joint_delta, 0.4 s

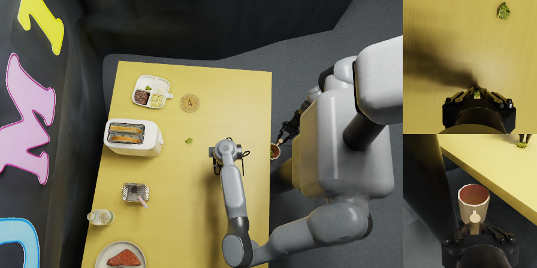R joints 51 -67 -145 102 -14 19 -29, 38 -169 -84, 40 58 -71, 82 -57 0, 22. L joints 10 -68 59 -96 -144 8 -71, 304 -75 12, -4 -21 -98, 13 -97 21, 15. Camera 391 251 1391, 3 -28 -96, -100 -9 0

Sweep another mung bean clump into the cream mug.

R500500500500500500500478 L533499517445499452485501
